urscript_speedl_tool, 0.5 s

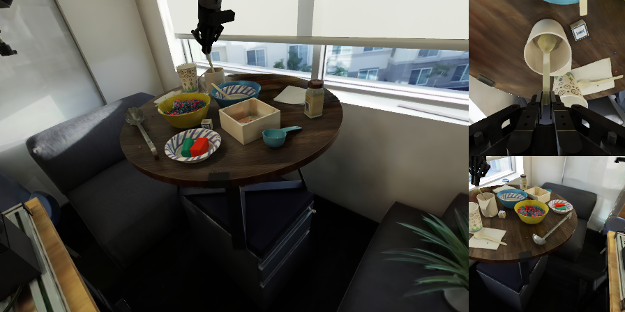R -126 182 942, -27 91 33, -77 0 -64, 10. Camera 361, -7 60 80, 99 11 0

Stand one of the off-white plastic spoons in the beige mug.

speedl(in_tool([0.001, 0.000, 0.002, 0.00, -0.01, 0.00]), a=5)
rq_move(186)
